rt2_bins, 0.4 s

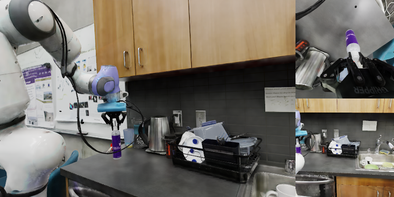R 504 173 216, 26 21 -94, -61 79 1, 27. Camera -170 -551 387, 81 59 -2, 59 -81 -5

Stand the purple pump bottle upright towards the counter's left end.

0 126 165 128 129 128 134 255
